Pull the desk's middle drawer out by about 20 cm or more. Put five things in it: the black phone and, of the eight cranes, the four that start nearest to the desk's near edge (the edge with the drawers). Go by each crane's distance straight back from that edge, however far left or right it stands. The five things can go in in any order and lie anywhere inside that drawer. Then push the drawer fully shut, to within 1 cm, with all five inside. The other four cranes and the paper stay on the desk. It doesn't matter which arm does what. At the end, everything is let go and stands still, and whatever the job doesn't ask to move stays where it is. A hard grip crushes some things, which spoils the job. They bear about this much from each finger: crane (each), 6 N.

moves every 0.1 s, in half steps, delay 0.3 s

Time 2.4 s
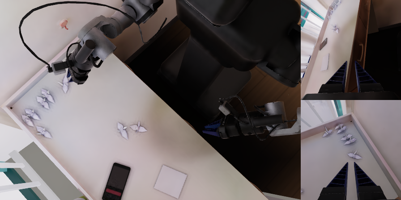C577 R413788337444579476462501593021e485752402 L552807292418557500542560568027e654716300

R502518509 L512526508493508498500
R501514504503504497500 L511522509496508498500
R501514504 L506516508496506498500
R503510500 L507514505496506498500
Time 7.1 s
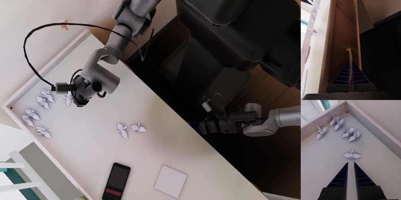C577 R415801323443582493488500599021e479747384 L540832299420560506553564556009e639738301

R492510499
R492508499
R490510501
R492506499
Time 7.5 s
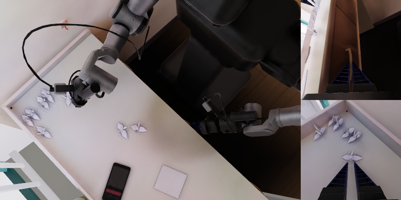C577 R413803323443582493488500599021e477746385 L540832299420560506553564556009e639738301

R494502500
hold
hold
hold
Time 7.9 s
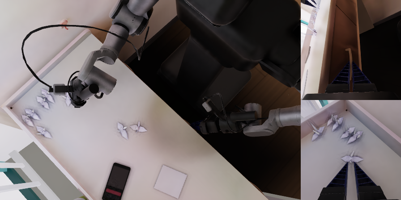C577 R412805323443582494488499599021e477745384 L540832299420560506552564556009e639738301

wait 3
R500500500498500501486 L522502523
R500500500498500501486 L543502545
R500500503500500500494 L550502552
L548502551
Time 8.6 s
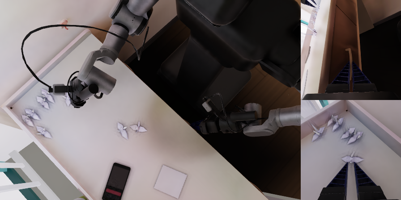C577 R411805322442581493488500599017e476745384 L540832299420560506552564556009e639737302

L550502552
L548502551
R503492500 L548502551
R506484500 L550502552
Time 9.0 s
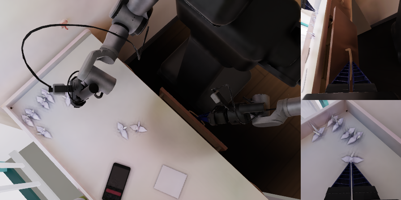C577 R411805323442581493488500599005e476745385 L550832309420560506552565555009e645735310

R506482500e488494508 L548502551
R511460501e487492509 L548502551e515482558
R516438500 L548502551e513482562
R516434494 L544502546
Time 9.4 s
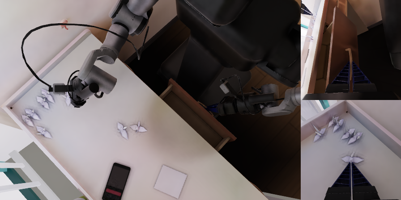C577 R412803323442581493488500599005e476745385 L560832320420560506552565556009e649731319

R507458496 L527502529
R502484496 L522502523
L522502523
L524502525e500492534
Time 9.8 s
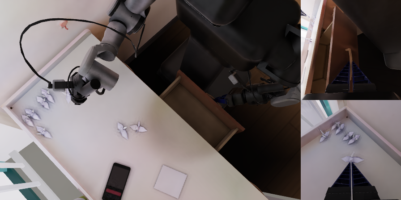C577 R415793323442581493488500599005e474744386 L569832329420560506552564556009e652728329

L518502521e499494535
L516502515
L510502512
L509502511
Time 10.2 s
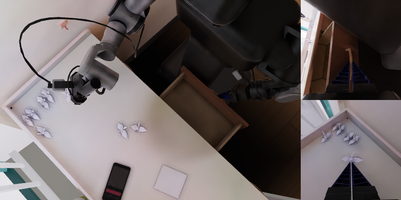C577 R415792323442581493488500599005e474744386 L573832334420560506552564556009e652726334

L508502509
L509502511
L509502511
L506502508e497498521
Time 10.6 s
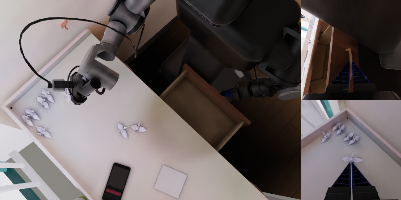C577 R415792323442581493488500599005e474744386 L575832336420560506552564556009e652725337

L503502503e496500517
hold
hold
hold
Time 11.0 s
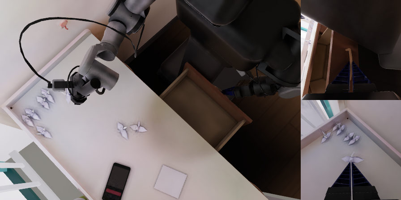C577 R415792323442581493488500599005e474744386 L577832338420560506552564556009e652725339

R531498497500486500500 L516492500499500498519
R560498494502470499500 L530480498499500498519
R549504495502478499500 L520482493500502500514
R547502497500480500500 L512464480
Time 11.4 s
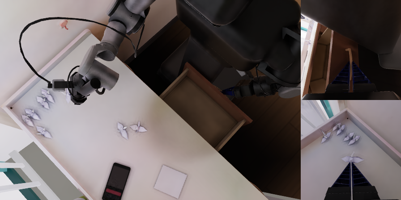C577 R416791323442581492486500599005e474744387 L577831338420560506553564556010e652724339

R563500494502470499500 L518444472500500503500
R550504497502478499500 L516458479
R538502499500482500500 L506456474
R546502498502478499500 L506440464501498502500
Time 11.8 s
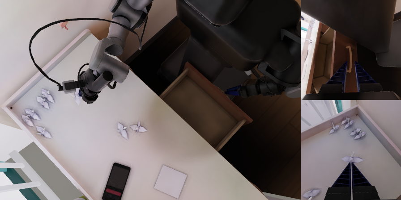C577 R427791321445582482468500595005e476746392 L583826337421561507554562557026e655718338

R553502494502476499500 L509434458
R531502497500486500500 L499456474
R536504499502486499500 L483466465501500502500
R547502497502478499500 L472460448
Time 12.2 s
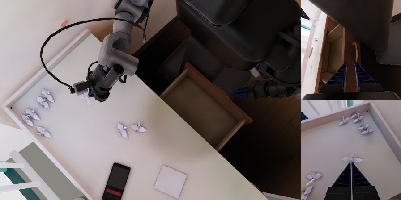C577 R436790320449582474454500589005e477748397 L587816332421562507553561558026e660709334

R556502495502474499500 L467454439500500503500e508472459
R551502496502476499500 L458468444501498502500
R553502494502476499500 L448482442501500502500
R554502496500476500500 L438486440501500502500
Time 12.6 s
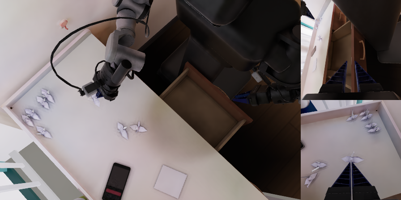C577 R444790319454582467442499581005e478748401 L585809324422562508553560560026e662702328

R536502499500484500500 L457490465
R536504499502484499500e491494511 L457488468
R544502497502480499500e489492512 L450490456503500503500
R552500493500476500500 L437486444503500503500
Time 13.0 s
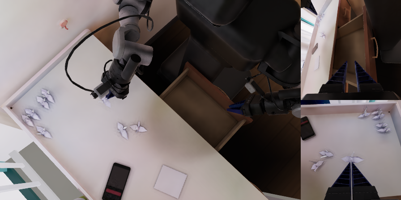C577 R454790318460583461429499571005e479749404 L577806314423563508553558562026e662702318

R533500496500484500500 L459490467
R536502499502486499500 L457488468
R546502498502480499500 L450490456503500503500
R554502496502476499500 L438486445503500503500
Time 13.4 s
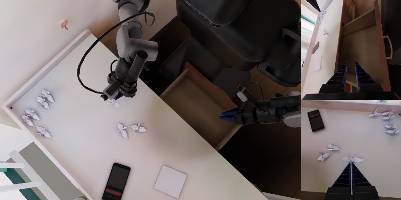C577 R462790317465583456420499561005e477748406 L569806305423563508552556564026e660705308

R533502498502486499500 L459492467
R536502499502484499500 L459490470
R544500497500478500500e488492505 L449490459503500500500
R553500494499476498500e486490502 L441488445
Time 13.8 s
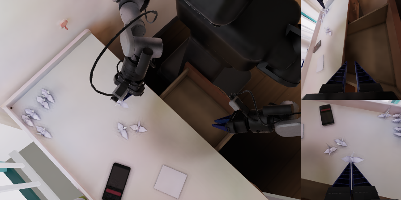C577 R470789316472583452413499550005e477747407 L561805297423563509552554566026e656707298

R534500497500486500500 L460490466
R534500497502484499500 L462492467501500502500
R546500495502478499500 L451492458
R552500493500476500500 L439488447501502502500
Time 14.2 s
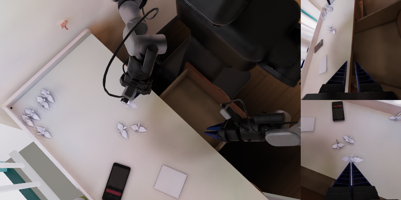C577 R478789316479583449407499537005e475746408 L553804289423563509552553567026e650708288

R534502497500486500500 L460490468
R534502497502486499500 L457490471500500503500
R546502495502478499500 L445492466504498502500
R554502493500474497500 L433488455
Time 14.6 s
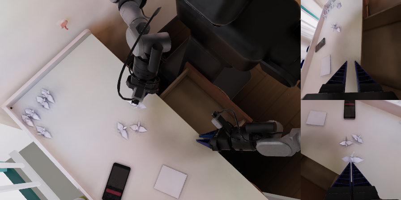C577 R486789315486584447403499524005e475746407 L545804281423563510551551569026e643709279

R535502494499486498500 L457490471
R533502496500486500500 L455492475501502502500
R547504494502478499500e493496485 L443492473504500499500
R554504493500476497500 L426486466501500502500
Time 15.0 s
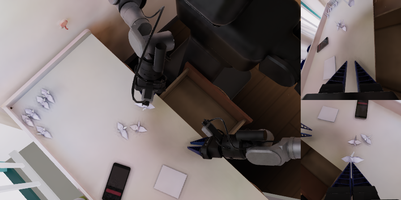C577 R493790314494584446401500511005e474746405 L535803274423563511550549571026e635709272

R531506497500486500500 L452490480
R539510496500482500500 L453492482506492500500
R562512489502470499500 L438494479512482498500
R550510494502478499500 L445488484506488500500
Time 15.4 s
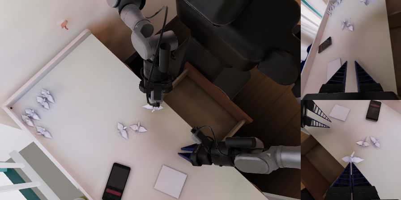C577 R502790313501584446400500497005e474745403 L525802268424564511550547572026e625709265

R549512493499480498500 L453490488506486500500
R563518491495474497500 L449494486512476498500
R556516492496478495500 L448488491510480502500
R554520493497478497500 L447486490507482502500
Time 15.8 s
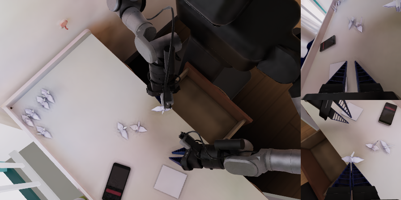C577 R511792311510584447402500481005e474746400 L517803264424565506542542580026e618711263

R566522488496474498500 L443490488512476498500
R557520493497478497500 L445486491510482502500
R553522492497478497500 L444484493507482502500
R561528488497474497500 L441490489512476498500
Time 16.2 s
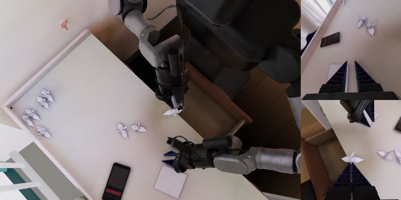C577 R523795309521582447407501464005e475747398 L508803261425567498529534590026e613715262

R556524492497478497500 L442484497510480502500
R553526492499478498500 L444486493508480501500
R563530488497472497500 L438490495510476499500
R553526489496478498500 L442484494507480502500
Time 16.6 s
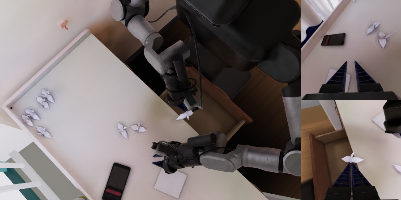C577 R535799307532580449414501448005e477747394 L498803259427568492514526595026e605720263

R547532494496478498500 L442486497510480502500
R559538495497470497500 L435490495513474500500
R543532495499478498500 L443486498508480501500
R536538496500488500500e524508482 L448486497508482501500
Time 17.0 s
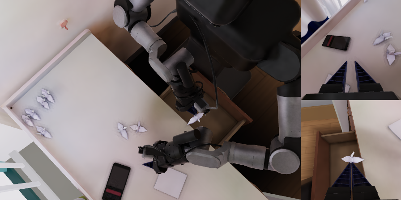C577 R546804304542578453425501434005e480748388 L489803258431570485498519598026e596725264

R543554501501490502500 L444488495510478499500
R545552504501490502500 L441484498508480501500
R533558508504494505500 L445486497508480501500
R528566508504498505500 L446488496510478499500
